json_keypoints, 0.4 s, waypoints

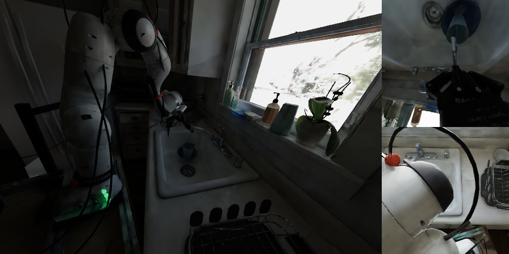R 573 153 91, 55 -39 -74, 47 88 -11, 9. Camera 61 -490 498, 56 72 -42, 82 -57 11
{"arm": {"points": [506.5, 199.7, 179.1, 566.3, 140.4, 92.4, 579.8, 165.5, 89.2]}}

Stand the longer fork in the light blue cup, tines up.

{"arm": {"points": [498.5, 203.2, 83.1, 572.2, 151.8, 2.9, 581.3, 170.0, 2.2]}}
